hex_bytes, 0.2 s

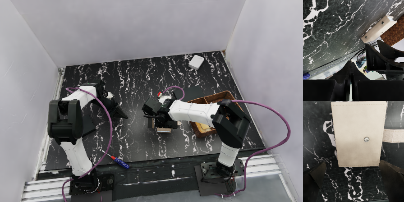R 36 841 385, 2 92 39, 100 0 -3, 90. L -157 818 432, 66 75 -3, 63 -53 57, 0. Camera 891, -2 84 54, 100 2 0

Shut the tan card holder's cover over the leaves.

7F77FF8368008008000018017E980780E812803FFF
